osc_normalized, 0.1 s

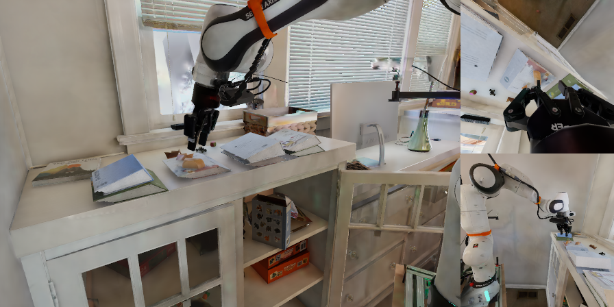R 612 17 104, 29 4 -96, -16 99 -1, 51. Camera 127 547 277, 55 -79 -27, -82 -57 -3

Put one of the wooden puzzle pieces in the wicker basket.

[0.000, 0.000, 0.000, -0.003, 0.000, 0.000, -0.18]
